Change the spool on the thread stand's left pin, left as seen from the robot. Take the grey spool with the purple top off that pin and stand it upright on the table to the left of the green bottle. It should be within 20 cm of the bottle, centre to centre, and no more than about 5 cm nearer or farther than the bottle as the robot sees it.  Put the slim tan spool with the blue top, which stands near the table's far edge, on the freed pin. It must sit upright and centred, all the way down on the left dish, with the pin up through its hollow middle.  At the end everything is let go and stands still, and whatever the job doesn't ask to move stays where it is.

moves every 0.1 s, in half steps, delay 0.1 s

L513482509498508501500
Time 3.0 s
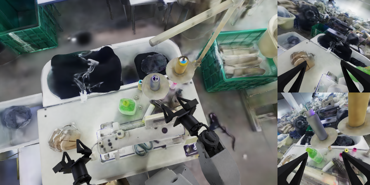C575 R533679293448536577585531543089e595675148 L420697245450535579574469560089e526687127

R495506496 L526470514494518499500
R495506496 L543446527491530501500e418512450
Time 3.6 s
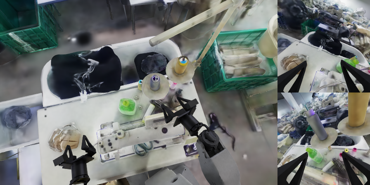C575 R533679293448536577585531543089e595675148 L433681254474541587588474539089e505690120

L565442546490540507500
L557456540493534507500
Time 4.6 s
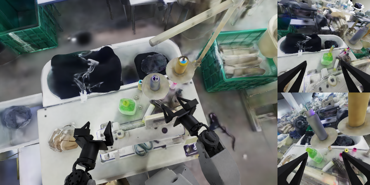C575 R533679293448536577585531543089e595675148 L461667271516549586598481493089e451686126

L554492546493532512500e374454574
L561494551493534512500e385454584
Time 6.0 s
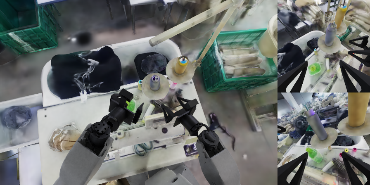C575 R533679293448536577585531543089e595675148 L496665294551559563581492442081e415664171

L588500574499536513500e479416649
L585508573499528510500e492428636
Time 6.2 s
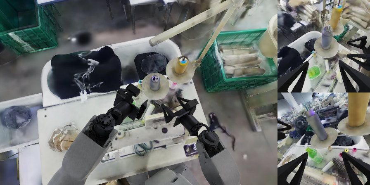C575 R533679293448536577585531543089e595675148 L502665298554560559577493436078e414660179

L576514570498522508500e501440620
L563514561499514506500e507452600
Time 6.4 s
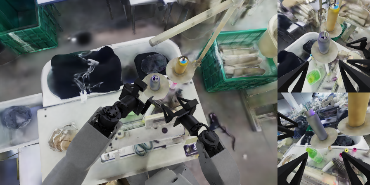C575 R533679293448536577585531543089e595675148 L508667303556562555573495431078e413656188

L543508544499508503500e504462569
L523502528
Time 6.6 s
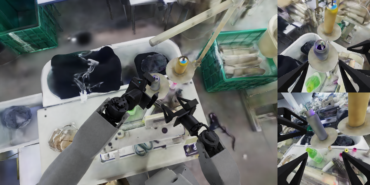C575 R533679293448536577585531543089e595675148 L515668308558562552569495428078e414652196

L512506518
L507518515e496480519
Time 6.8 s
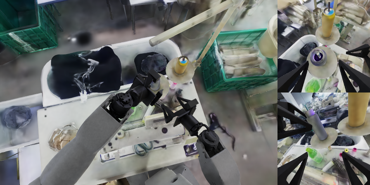C575 R533679293448536577585531543089e595675148 L515667310559562552569495428078e415650199

L509516511e490472521
L511508510
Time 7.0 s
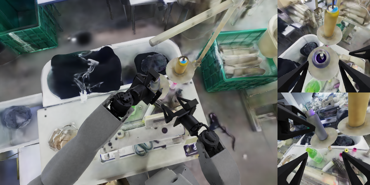C575 R533679293448536577585531543089e595675148 L517671309559563550569493428078e414649200

L503496519
L507506515e496478519
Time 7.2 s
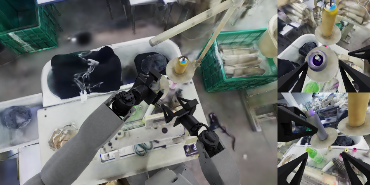C575 R533679293448536577585531543089e595675148 L518669311559562552569494428078e414647202

L509512511e494474520
L502506506
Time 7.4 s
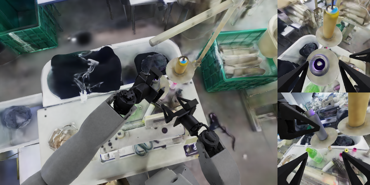C575 R533679293448536577585531543089e595675148 L519671311559563551569494428078e414645204

L495496508
L495502503
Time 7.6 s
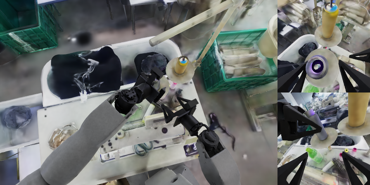C575 R533679293448536577585531543089e595675148 L519671312559562552569494428078e414644205

L497506502
L497506502
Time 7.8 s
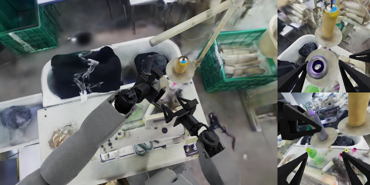C575 R533679293448536577585531543089e595675148 L519671312559562552569494428078e414644205

L498504501
hold
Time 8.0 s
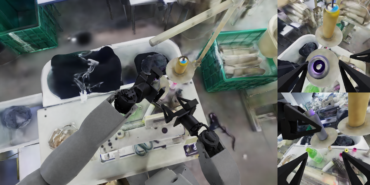C575 R533679293448536577585531543089e595675148 L519671313558562552569494428078e414644205

hold
L496502500500498500494
L491502504500498500494
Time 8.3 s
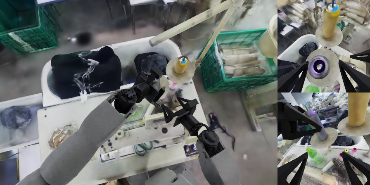C575 R533679293448536577585531543089e595675148 L519671313558562552570495429076e414644205

L492500503500500500488e489484502
L496500500500500500488e491484504
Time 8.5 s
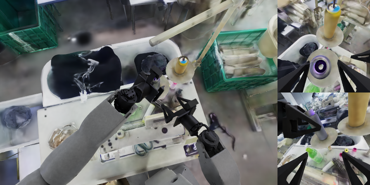C575 R533679293448536577585531543089e595675148 L519671313558562553570495429069e413643205

L497498499500500500488
L496498500501500502488
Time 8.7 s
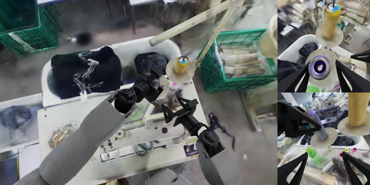C575 R533679293448536577585531543089e595675148 L519671313558562552570495429059e413642205

L497500499500500500488
L498498501500500500488
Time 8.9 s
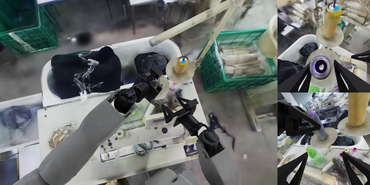C575 R533679293448536577585531543089e595675148 L518671313558562552570495429048e413642205

L498500501500500500488
L500500500500500500488
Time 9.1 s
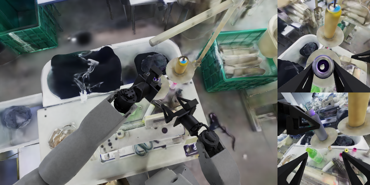C575 R533679293448536577585531543089e595675148 L518671313558562552570495429043e413642205

L500500500500500500488
L500500500500500500494
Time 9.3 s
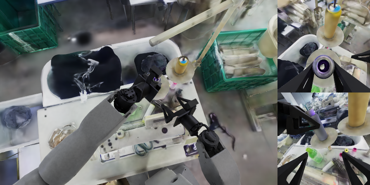C575 R533679293448536577585531543089e595675148 L518671313558562552570495429042e413642205

L500500500500500500494
L500498500500500500494
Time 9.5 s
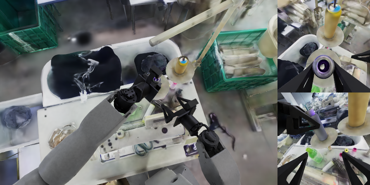C575 R533679293448536577585531543089e595675148 L518671313558562552570495429042e413642205

L500500500500500500504
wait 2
L497476499
L497450499
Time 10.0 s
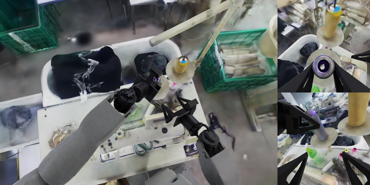C575 R533679293448536577585531543089e595675148 L518670313558562552570494429042e412642205

L494418502
L492396505e477438520
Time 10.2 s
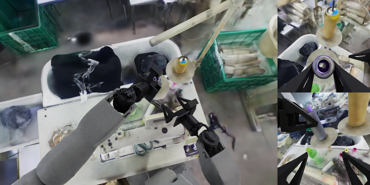C575 R533679293448536577585531543089e595675148 L518664313558563551570494429042e411639206

L492390503e472424523
L488386503
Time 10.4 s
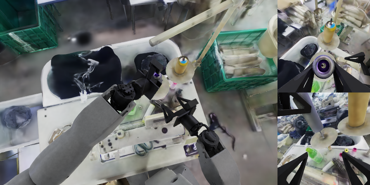C575 R533679293448536577585531543089e595675148 L517653313559562552570493429042e409633208

L489404502
L494424502e483438514
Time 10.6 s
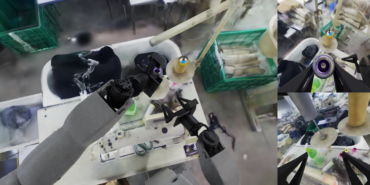C575 R533679293448536577585531543089e595675148 L516641314558562553570495429042e408627210

L482446495501502502500e472428501
L467450490
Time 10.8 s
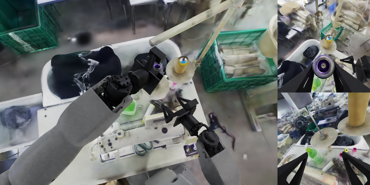C575 R533679293448536577585531543089e595675148 L516639312558563551569493428042e406621210

L441460490504504502500
L427486483501506502500e451436450
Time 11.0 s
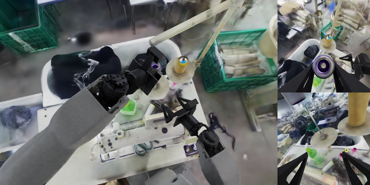C575 R533679293448536577585531543089e595675148 L511632311560562551568495427042e402616208

L419506478499506503500e452436443
L417510478500506504500
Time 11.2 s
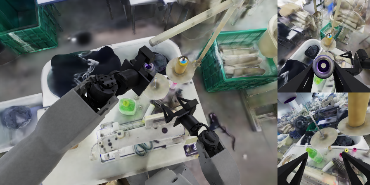C575 R533679293448536577585531543089e595675148 L505636308561564547566493425042e398611203

L420502483505506504500
L426514481502506503500
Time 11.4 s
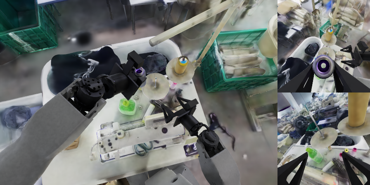C575 R533679293448536577585531543089e595675148 L496634307561563548564497423042e394608197

L455516486e481474467
L460528490500504500500e487484473
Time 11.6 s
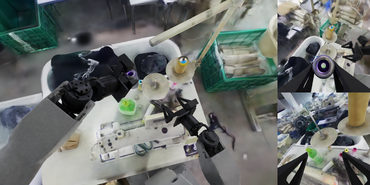C575 R533679293448536577585531543089e595675148 L491638304561564546563496422042e392606193

L459532488501508502500
L448542486501508502500
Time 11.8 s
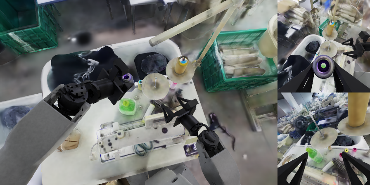C575 R533679293448536577585531543089e595675148 L489640303563563544560497420042e391605190

L459532491
L464538492500502500500
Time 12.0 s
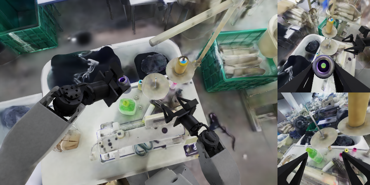C575 R533679293448536577585531543089e595675148 L483645302563565544559497419042e390605188

L465548489501506502500e498536475
L462564486499508503500e500546474
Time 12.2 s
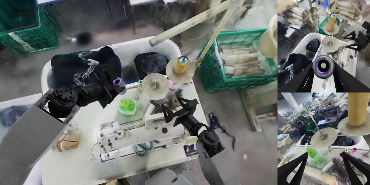C575 R533679293448536577585531543089e595675148 L481647302564564543556499417042e389607185

L475556487
L474556488497502499500
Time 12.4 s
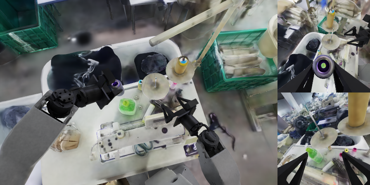C575 R533679293448536577585531543089e595675148 L477654301564565541556498417042e389610183

L474556488500508500500
L469564489501508502500e504540481
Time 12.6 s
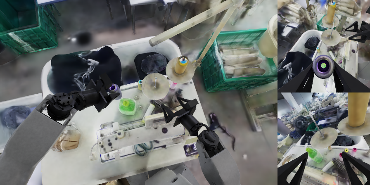C575 R533679293448536577585531543089e595675148 L475658299565565540553498415042e389612182

L477544494e505540485
L481556486496504498500
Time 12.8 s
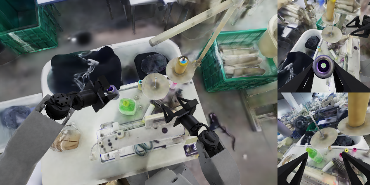C575 R533679293448536577585531543089e595675148 L472663300564565540552500415042e389615181

L476564485497506499500
L466568491501506502500
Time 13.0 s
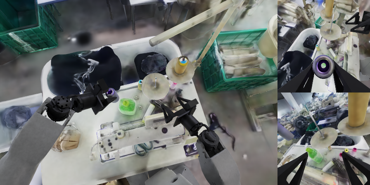C575 R533679293448536577585531543089e595675148 L470668297567565537549499413042e390617179

L477544494e506532487
L479548490497504499500e509540487
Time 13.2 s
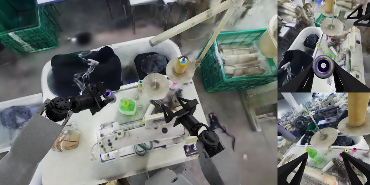C575 R533679293448536577585531543089e595675148 L466673298566565537549500413042e390620178

L481564486497506499500
L473578484498506501500
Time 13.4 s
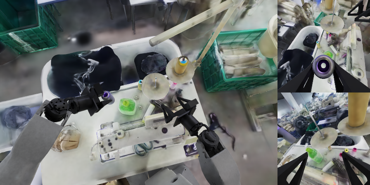C575 R533679293448536577585531543089e595675148 L464677297567565536547500412042e391623177

L482554488
L486548490498504501500
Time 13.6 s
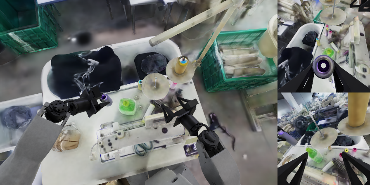C575 R533679293448536577585531543089e595675148 L461685295566566534546499411042e391624176

L483558492500506500500e513538494
L476570492500506500500e517546494
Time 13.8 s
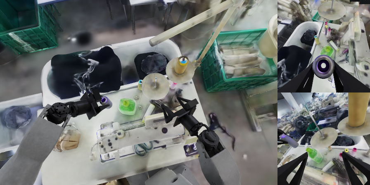C575 R533679293448536577585531543089e595675148 L459688295567566533543501410042e392627176

L488558489
L497564481494504499500
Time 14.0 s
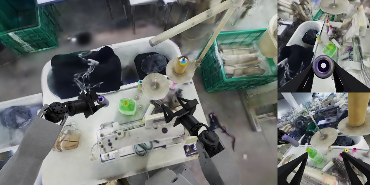C575 R533679293448536577585531543089e595675148 L456694295567566533544501410042e393630175

L495564489498506501500
L486572497501506502500
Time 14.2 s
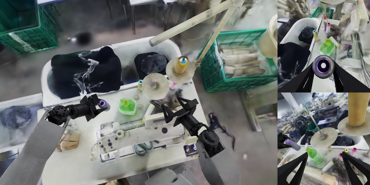C575 R533679293448536577585531543089e595675148 L456700293568566531541500409042e394632175

L491548497e514530500
L497552492e518536498
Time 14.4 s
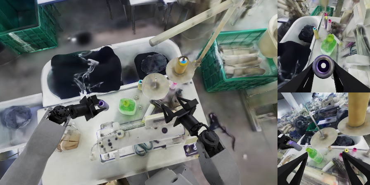C575 R533679293448536577585531543089e595675148 L454705294568567531540501409042e395634176

L502566492
L497582492497502499500
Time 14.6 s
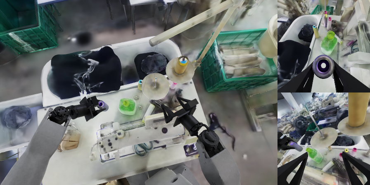C575 R533679293448536577585531543089e595675148 L453709294568566531540502409042e396637176

L502556492
L507554496
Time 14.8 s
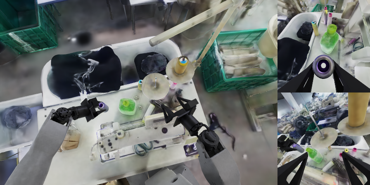C575 R533679293448536577585531543089e595675148 L452717292568567530540500408042e398640177

L508562497
L504576500e532548513
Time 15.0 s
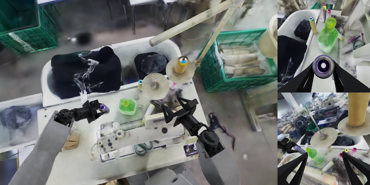C575 R533679293448536577585531543089e595675148 L452721293568567530539500408042e400642178

L508554497e525538505
L513558491
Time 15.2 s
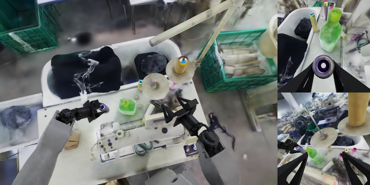C575 R533679293448536577585531543089e595675148 L451728293567567530540501408042e402645178

L513558494
L506556501
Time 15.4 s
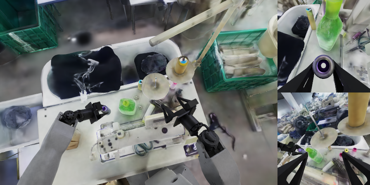C575 R533679293448536577585531543089e595675148 L452733292568567529540500408042e404648179

L509546499
L509538496
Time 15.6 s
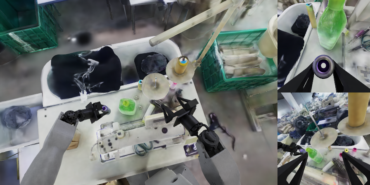C575 R533679293448536577585531543089e595675148 L452737293568567530540500408042e405650181

L508532497
L507528496
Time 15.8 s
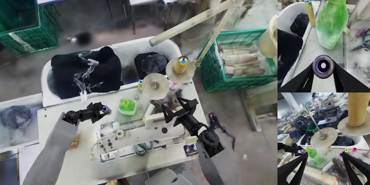C575 R533679293448536577585531543089e595675148 L452739293569567529539500408042e407651181

L506524498
L506520498
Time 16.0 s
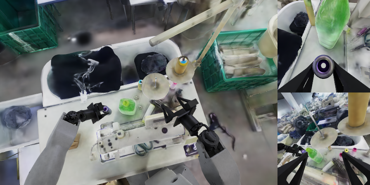C575 R533679293448536577585531543089e595675148 L452741293569567529539500408042e407652182

L506520498
L508520497
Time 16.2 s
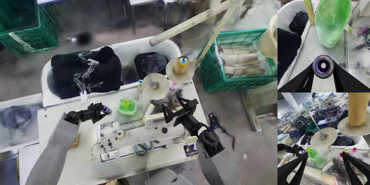C575 R533679293448536577585531543089e595675148 L452742293569567529539500408042e408652182

L507520496
L507516496
